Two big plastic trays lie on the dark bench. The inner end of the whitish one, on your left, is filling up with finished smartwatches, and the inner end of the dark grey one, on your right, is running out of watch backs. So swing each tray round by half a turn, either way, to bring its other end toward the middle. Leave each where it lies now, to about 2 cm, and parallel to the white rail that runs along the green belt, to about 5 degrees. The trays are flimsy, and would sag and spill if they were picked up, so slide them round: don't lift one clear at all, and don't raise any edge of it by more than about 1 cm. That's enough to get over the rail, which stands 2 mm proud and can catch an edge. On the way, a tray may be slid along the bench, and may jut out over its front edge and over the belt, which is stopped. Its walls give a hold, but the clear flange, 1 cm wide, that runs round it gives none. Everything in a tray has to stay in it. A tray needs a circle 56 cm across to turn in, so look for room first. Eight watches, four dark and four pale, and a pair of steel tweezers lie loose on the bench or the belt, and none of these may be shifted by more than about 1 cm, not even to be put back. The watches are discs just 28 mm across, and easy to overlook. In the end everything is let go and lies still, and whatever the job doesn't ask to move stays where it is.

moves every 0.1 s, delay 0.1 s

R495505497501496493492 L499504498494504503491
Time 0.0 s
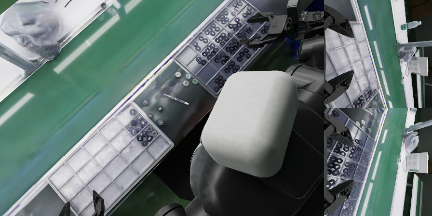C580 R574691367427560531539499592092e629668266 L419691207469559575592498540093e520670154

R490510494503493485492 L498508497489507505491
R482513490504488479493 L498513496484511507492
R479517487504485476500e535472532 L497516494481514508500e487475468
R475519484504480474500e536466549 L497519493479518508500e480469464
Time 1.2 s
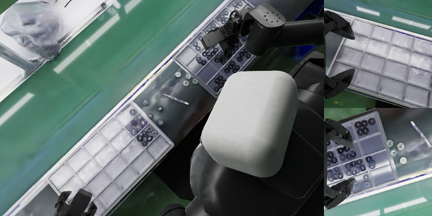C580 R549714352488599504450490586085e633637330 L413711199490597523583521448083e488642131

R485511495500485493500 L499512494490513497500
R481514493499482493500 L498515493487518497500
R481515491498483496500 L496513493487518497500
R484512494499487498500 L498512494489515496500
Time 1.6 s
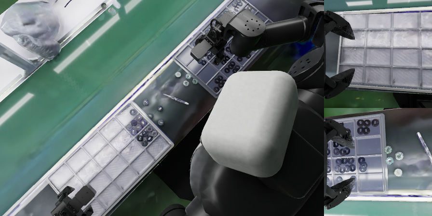C580 R542720349498600501427498569085e623640336 L412716197497600506566506425083e475635133

R492506497500493499500 L499507496494508498500
R497502499 L501503498498502499500
L502502498
L501501499
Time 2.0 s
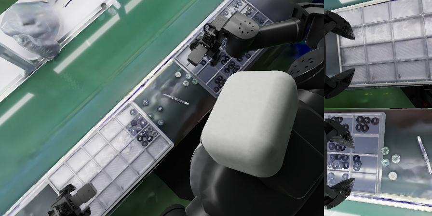C580 R540722348499600501423499564085e620643337 L411718196499600501561501421083e469632134

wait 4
R500505501500501500500 L501506499
R500510502 L501511499
R501514500 L501514498
R501515498499501499500 L501513499499501500500
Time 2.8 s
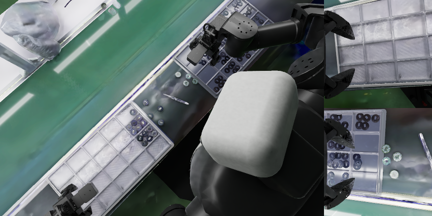C580 R539724349499600501424498565085e620644336 L412722196500600501561501421083e469632134

R501512498 L500510499
R501509498 L499507500
R500506499 L498505500
R500505497 L498503501
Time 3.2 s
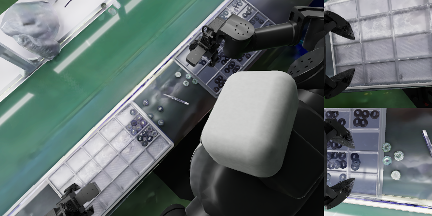C580 R540728349499600501424499565085e619645336 L412725195500600500560500420083e468631135

R500503497500500500471 L498500501500500501471
R501501498500500500471 L498499501500500501471
R501501498499500500477 L498499501501500500476
R500501498500500500485 L499500501501500500483
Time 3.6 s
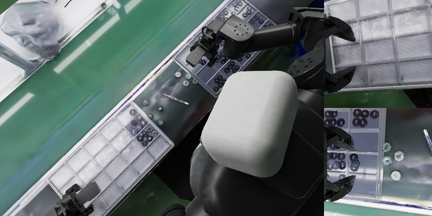C580 R540728349499600501424499565071e619646336 L412725195500600500560500420073e467631135

R500501498500500500485 L499499501500500500483
R500501498500500500485 L499499501500500500483
hold
hold
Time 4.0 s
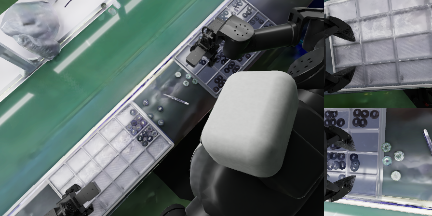C580 R540728349499600501424499566071e620645336 L412725195500600500560500420073e467631136

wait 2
R504499499500497500490 L495499500500502500490
R508497498500495500490 L490497500500504500490
R513498499500493500490 L485498501500506501490
R516498501500492500490 L481500501500508501490
R521498501500490499490 L478500502500510500490
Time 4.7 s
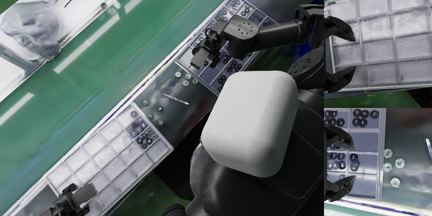C580 R543728347499600500419499559071e623641336 L408725196500600500555500416073e463629137

R523498501501489499490 L476500502500511500490
R526498500501487499490 L474499505499513501490
R528498499501485499490 L474500505499515500490
R531498500501484499490 L474500508499516500490
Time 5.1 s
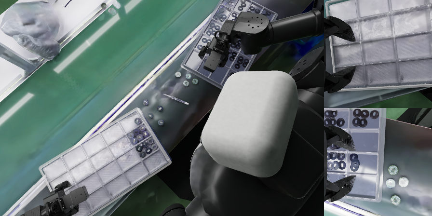C580 R553728346499600500409499541071e630625337 L397725199500600502536502407073e451621146

R533498499500483499490 L473500508498516501490
R536499500501483499490 L477500511498518500490
R538499499501482499490 L480501512498519500490
R540500498501480498490 L482502515497520500490
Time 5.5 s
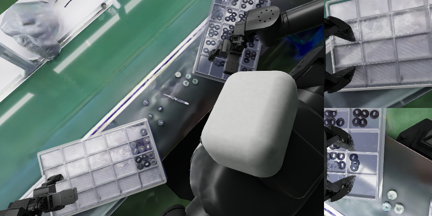C580 R564728345497600500402497519071e631607338 L388724205499600502515502401073e439610160

R540500499501480498490 L484502518497521500490
R541500502501480498490 L487501523498522500490
R542499503501479498490 L490501525499522500490
R542499505501478498490 L494501528499522500490
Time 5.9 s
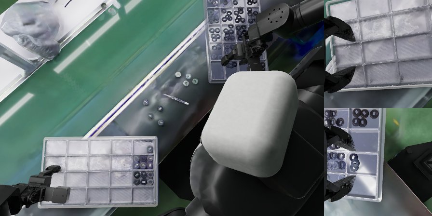C580 R581728343497600500401497484071e628590338 L382724215500600501480501402073e431606182

R542499506501478498490 L497501530498522500490
R541500509501479498490 L501501532499523500490
R541499510501478498490 L504501532499523500490
R540499513501477499490 L509501531499523500490
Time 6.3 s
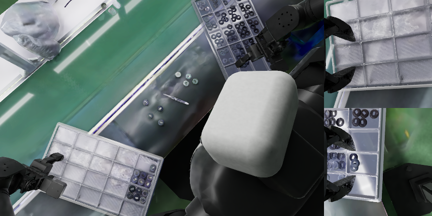C580 R594728345498600499410498457071e624582338 L381724227499600501453501412073e429606195

R539499515501477499490 L513501532499524500490
R537499518501478498490 L518502531499524500490
R535499520501478499490 L519500532500524500490
R533499523501477499490 L522500531500524500490
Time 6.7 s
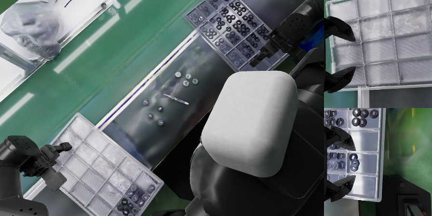C580 R609728350498600499430498428071e621579338 L386724239499600500426500433073e429604204

R532499524501477499490 L525500530500524500490
R527499527502477499490 L529500528500524500490
R526499528502478499490 L531500526499524500490
R523499530501478499490 L534500523499524499490
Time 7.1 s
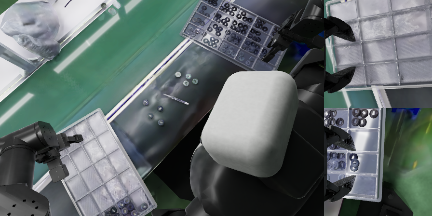C580 R621728360498600499463498407071e620579339 L397724252499600500406499466073e430600209

R521499530501478499490 L535500522500524499490
R515499531502477499490 L537500519500523499490
R512499532502478499490 L539500518500523500490
R507499532501478500490 L539500514500523500490
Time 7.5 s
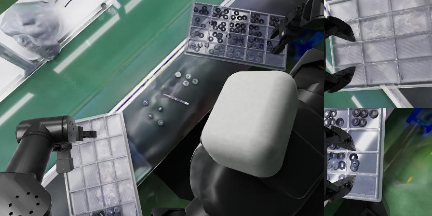C580 R627728371499600499495499400071e619582340 L411725260499600500400499499073e432597213

R504499532501479500490 L539499512500523500490
R499499531502480500490 L539500509500522500490
R496499530502480500490 L539500507500521499490
R492499528501480500490 L538500505500521499490
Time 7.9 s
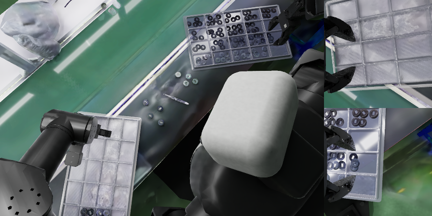C580 R628728380500600499522499403071e620586342 L424725263499600500404499526073e433594216

R490499527501481500490 L537500504500520500490
R485499524501482501490 L536500503500519500490
R484499522501483501490 L534500503500518500490
R481499519501484501490 L533499502500517500490
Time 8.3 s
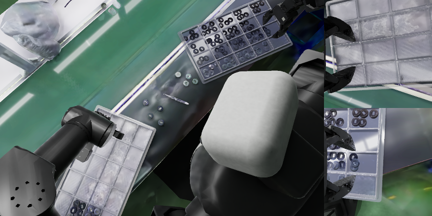C580 R625728389500600499548499412071e619590343 L439725265499600500414499552073e434591219

R480499516502485501490 L531499502500516500490
R479499513502487501490 L528500502500514500490
R479499513501488501490 L526500502500513500490
R479499511501489501490 L523500501500512500490
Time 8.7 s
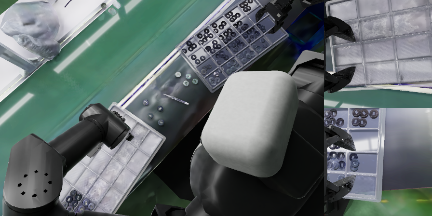C580 R618728394501600499565499424071e618593345 L450725265499600500427499569073e437589224

R481500509501491501490 L521500500500510500490
R484500507501493501490 L516500501500508500490
R486500505501494501490 L513501501500507499490
R491500503500497501490 L508501501500504499490
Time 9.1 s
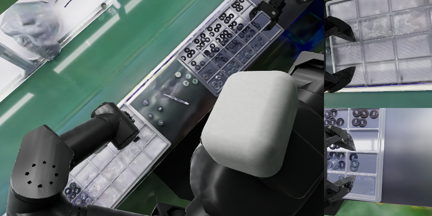C580 R612728396501600500574499432071e617595346 L457725266499600500437499577073e438589227

R494500501 L504501499
R497500501 L503501499
R497500501 L503501499
R497500501 L502501499
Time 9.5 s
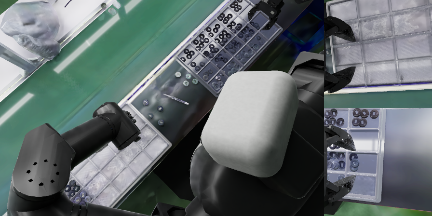C580 R611728397501600499575499434071e617595346 L458725266499600500438499579073e438589228

R497500501 L502500499
R498500501 L502500499
R498500500
R498500500
R498500501
R498500501
R498500500
R498500500
R498500501501500500514 L500500500500500500514
R498500501501500500514 L500500500500500500512
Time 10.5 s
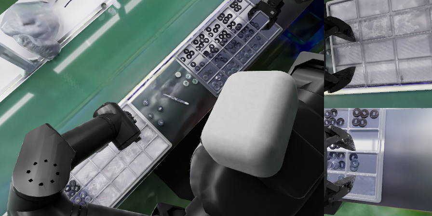C580 R611728397500600500575499434072e617595346 L458725266500600500439500579073e438589228

R498499500500500501511 L500500500500500500510
R500498502500500500505
R500498503
R499499502
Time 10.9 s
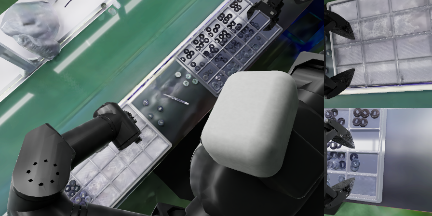C580 R611728397500600499575500434084e617595346 L458725266500600500439500579084e438589228

hold
hold
R500493500 L500493500
R500486500 L500486500
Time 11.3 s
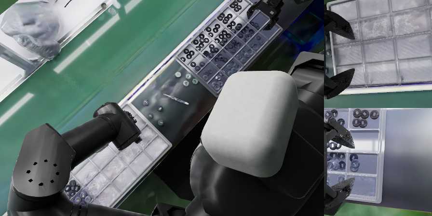C580 R611728397500600500575500434084e616594346 L459725265500600500439500579084e439588227

R501475499 L499475500
R502469498 L500468499
R505467497 L502466499
R507470496 L503468498
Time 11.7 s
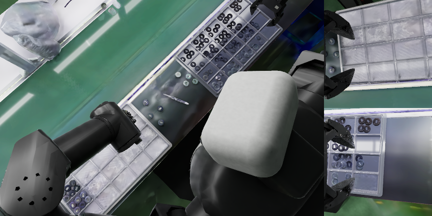C580 R611718396500600500575500434084e614586345 L459715265500600500438500579084e440581224

R507478495 L503476497
R506486495 L503484497
R503494496 L502492498
R501498498 L500497500
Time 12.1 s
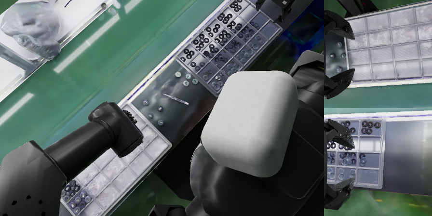C580 R613709395500600500575500434084e612579343 L461706263500600500439500579084e441575220

hold
hold
hold
hold
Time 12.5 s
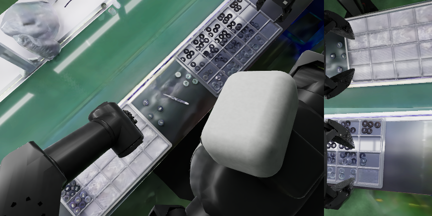C580 R613709394500600500575500434084e612578342 L461706263500600500439500579084e441575220

hold
hold
hold
hold
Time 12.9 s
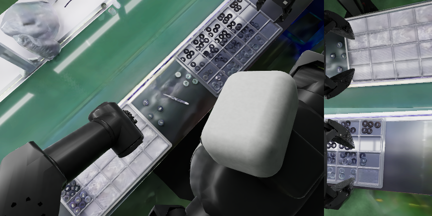C580 R613709394500600500575500434084e612578342 L461706263500600500439500579084e441575220

hold
hold
hold
hold
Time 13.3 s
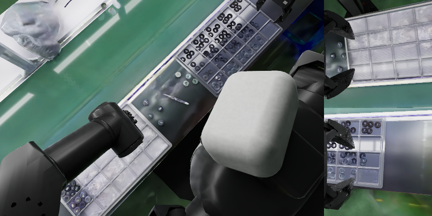C580 R613709394500600500575500434084e612578342 L461706263500600500439500579084e441575220

done
